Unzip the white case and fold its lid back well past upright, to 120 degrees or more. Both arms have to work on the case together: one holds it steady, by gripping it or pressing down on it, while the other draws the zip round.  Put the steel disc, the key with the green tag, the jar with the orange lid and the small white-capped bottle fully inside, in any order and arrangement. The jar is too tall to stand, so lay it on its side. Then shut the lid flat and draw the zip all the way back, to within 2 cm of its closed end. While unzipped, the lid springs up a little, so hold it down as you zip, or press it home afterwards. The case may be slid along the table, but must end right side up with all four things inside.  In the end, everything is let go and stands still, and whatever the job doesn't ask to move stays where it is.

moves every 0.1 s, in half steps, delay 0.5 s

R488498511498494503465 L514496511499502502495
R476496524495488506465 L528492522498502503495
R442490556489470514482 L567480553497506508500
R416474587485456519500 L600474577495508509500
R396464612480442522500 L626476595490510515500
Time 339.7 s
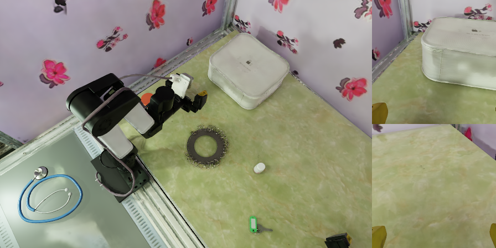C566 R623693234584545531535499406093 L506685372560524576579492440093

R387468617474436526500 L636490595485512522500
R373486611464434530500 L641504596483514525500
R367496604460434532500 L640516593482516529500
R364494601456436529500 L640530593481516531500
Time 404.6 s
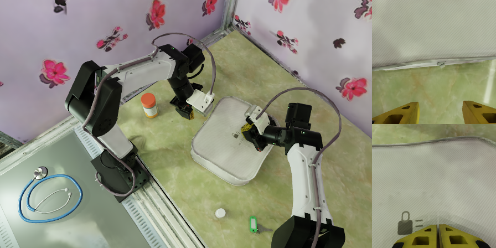C566 R546686330439565544559501580000 L507685342537590475440503420036

R511786332387506475500 L504498488492502497500
R511786332387504475500 L501500493
R511786332387504475500
R511786332387506475500
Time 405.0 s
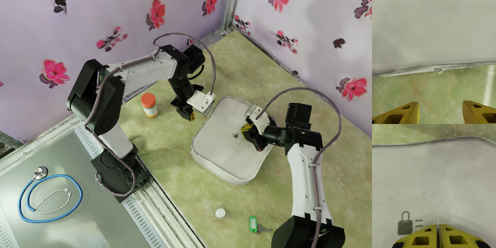C566 R546686330439565544559501580000 L508685340539587470438501422036

R511786332387506475500
R511786332387506475500
R511786332387506475500 L499514502
R511786332387506475500 L500526500
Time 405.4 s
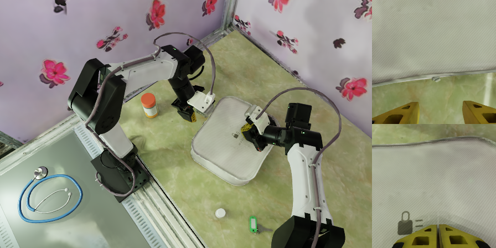C566 R546686330439565544559501580000 L509685339541585467437500422036

R511786332387504475500 L503546500
R511786332389504473500 L507560501
R511786332387506475500 L518558504505500497500
R511786332387506475500 L528550504509500495500
R511786332387506475500 L531532506511500493500
R511786332387506475500 L529522508511496493500
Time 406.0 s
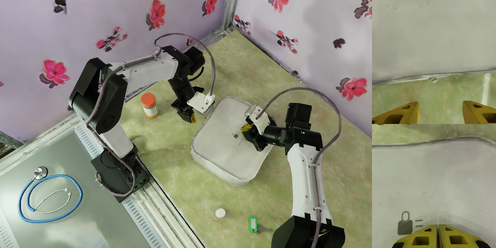C566 R546686330439565544559501580000 L508688338539585465437497422036

R511786332387506475500 L529510508507496491500
R511786332387504475500 L530502504503496490500
R511786332387504475500 L530496501502498488500
R511786332387506475500 L530494498500498487500
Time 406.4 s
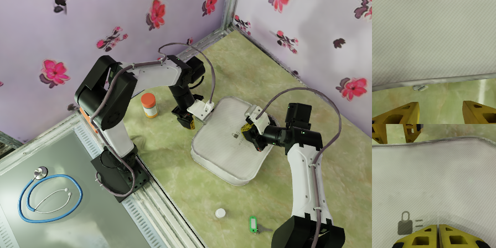C566 R546686330439565544559501580000 L509696336537585463435496424036

R511786332387506475500 L525494491497502488500
R511786332387506475500 L521494483496506486500
R511786332387506475500 L511494473494512488500
R511786332387506475500 L503496464493518489500
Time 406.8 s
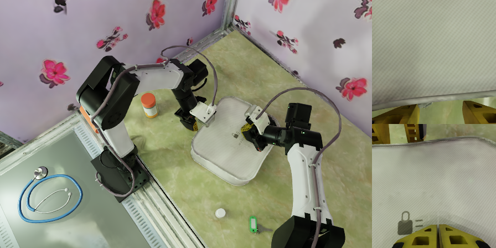C566 R546686330439565544559501580000 L511696335539585464435498424036

R511786332389504473500 L498494455493520489500
R511786332387504475500 L493494448492520488500
R511786332387506475500 L488492437492516488500
R511786332387506475500 L487486433492512488500
R511786332387506475500 L485484429493510487500
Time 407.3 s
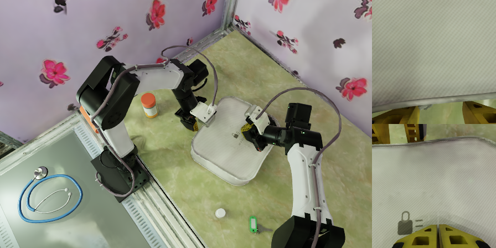C566 R546686330439565544559501580000 L511696335539585464434498425036

R511786332389504473500 L486482430493508487500
R509786334389504473500 L490482439494506488500
R509786334389506473500 L494482447494504488500
R509786334389506473500 L503482461494502488500
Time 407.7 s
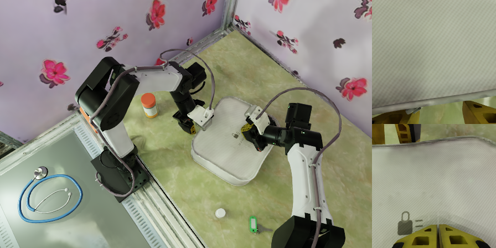C566 R546686330439565544559501580000 L508697331538584461431498428036

R511786335389506473500 L508484471494502488500
R509786334389504473500 L515482478494502488500
R511786335389504473500 L516482482494502488500
R509786334389504473500 L516482482494502488500
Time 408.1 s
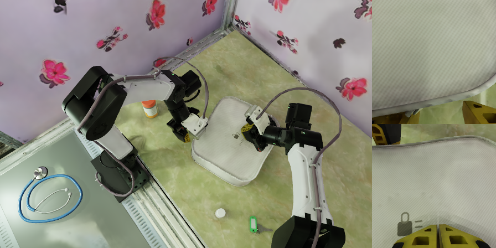C566 R546686330439565544559502580000 L504697324538583460430498429036

R509786334389506473500 L515482481494502488500
R511786335389506473500 L516484482496502489500
R509786334389506473500 L516484482496502489500
R509786334389504473500 L517484485496502489500
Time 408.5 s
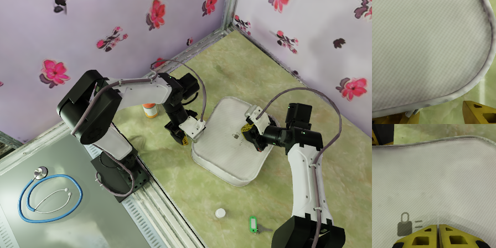C566 R546686330439565544559502580000 L503697322538583460430498429036

R509786334389504473500 L513484480496496489500
R509786334389504473500 L510484472496492489500
R509786334389506473500 L509482469496480489500
R509786334389506473500 L514482476497472488500
R509786334389506473500 L524480486501464486500
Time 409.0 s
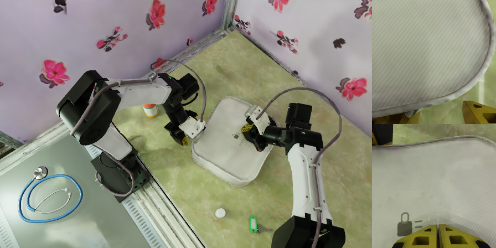C566 R546686330439565544559502580000 L503697322538583460430497428036

R509786334389504473500 L532478498504458482500
R509786334389504473500 L539474505506450482500
R509786334389504473500 L545474518509444482500
R509786334389506473500 L548472523512442482500
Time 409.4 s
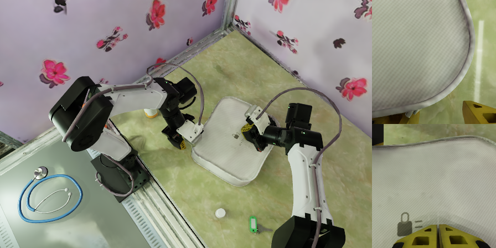C566 R546686330439565544559502580000 L500697317539583461436494424036

R509786334389506473500 L550470530515438481500
R509786334389506473500 L555468534516436480500
R509786334389504473500 L557464538517432478500
R511786335389504473500 L559462539514430476500
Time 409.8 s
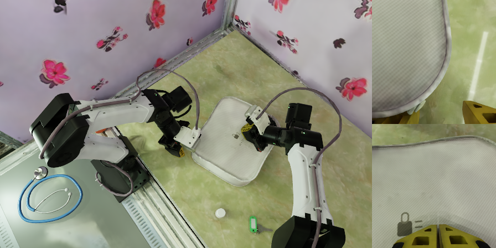C566 R546686330439565544559502580000 L499696311546582466451492413036

R509786334389504473500 L561458538514428473500
R509786334389506473500 L564454538512426469500
R509786334389506473500 L567450538510424467500
R509786334389506473500 L567448538509422466500
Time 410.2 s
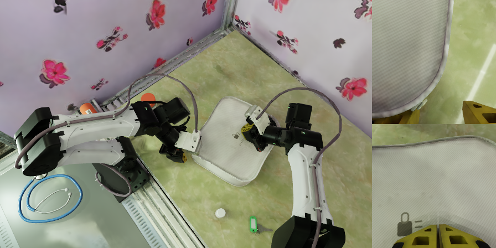C566 R546686330439565544559502580000 L501696308551583479472493404036

R511786335389504473500 L567448538507422465500
R509786334389504473500 L565450537507422465500
R509786334389504473500 L564452535506420467500
R509786334389506473500 L564450535506420467500
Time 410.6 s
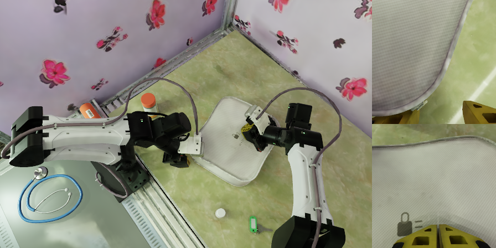C566 R546686330439565544559502580000 L502695305554584492494494400036

R511786335389506473500 L561452533506420467500
R509786334389506473500 L558452530508422468500
R509786334389504473500 L554456528508426471500
R511786335389504473500 L552458528510430472500
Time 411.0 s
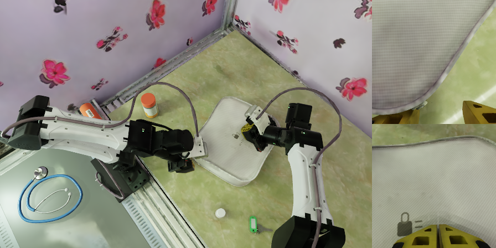C566 R546686330439565544559502580000 L505695303555584506519494402036

R509786334389504473500 L546462529511432476500
R509786334389506473500 L547464527513440477500
R509786334389506473500 L546466526515446478500
R509786334389506473500 L551464523516456477500
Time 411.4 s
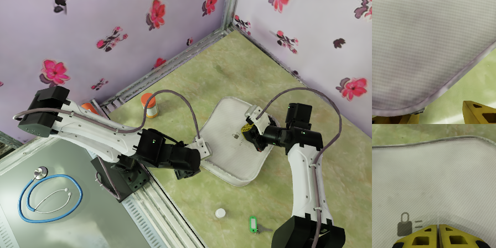C566 R546686330439565544559502580000 L507697302549585521544496410036

R509786334389504473500 L558462518516464477500
R511786335389504473500 L560460514516474474500
R509786334389504473500 L565458511516480474500
R509786334389506473500 L569458509515484471500
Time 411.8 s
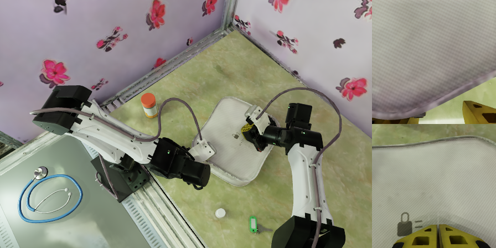C566 R546686330439565544559502580000 L510698302541586532563498423036

R509786334389506473500 L573458507515488471500
R509786334389506473500 L576458504514488470500
R509786334389504473500 L580460502512490472500
R509786334389504473500 L585460496512490472500
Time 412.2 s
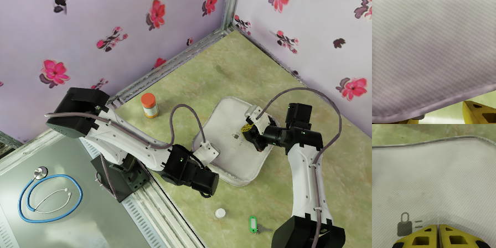C566 R546686330439565544559502580000 L512699300535586536570501429036

R509786334389504473500 L587462493512492472500
R509786334389506473500 L594460491512492472500
R509786334387506475500 L596460489512492472500
R509786334387506475500 L596460489512492472500
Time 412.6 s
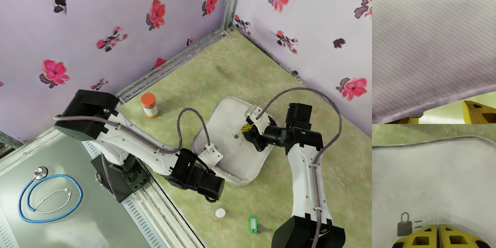C566 R546686330439566544559502580000 L515699298533587537571502430036

R509786334389504473500 L593462489512492472500
R509786334389504473500 L591462491514492473500
R509786334389504473500 L589462491514492473500
R509786334387506475500 L578462498514490473500
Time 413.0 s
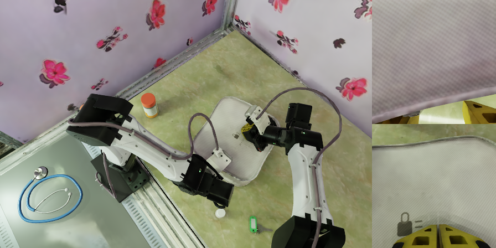C566 R546686330439566544560501580000 L522699294533587536571503430036

R509786334387506475500 L569462506514490473500
R509786334387506475500 L556464514516490474500
R509786334389504473500 L548466517514490476500
R509786334389504473500 L518478504511490486500
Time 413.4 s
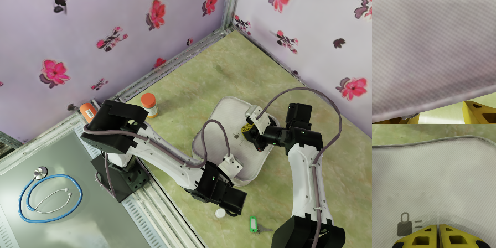C566 R546686330439566544560501580000 L530699289534587536571502429036

R509786334387504475500 L492488488505490497500
R509786334387506475500 L487464487507492495500
R509786334387506475500 L487442494507490495500
R509786334389506473500 L479420519507482491500
